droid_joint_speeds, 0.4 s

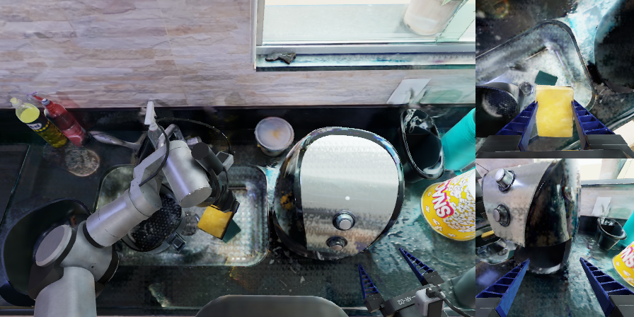R joints 67 -45 -16 -138 5 -21 -46, 242 -313 305, 93 31 -22, 32 -95 2, 103. L joints -60 38 -38 -99 64 96 55, 397 59 233, 12 -23 -97, -43 -89 16, 64. Camera 139 -2 1027, 45 2 -89, 0 -100 -3

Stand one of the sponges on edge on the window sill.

[0.25, 0.02, -0.62, 0.11, -0.17, -0.89, 0.10, 0.00, -0.40, 0.09, 0.34, 0.48, 0.79, 0.05, -0.52, 0.78]
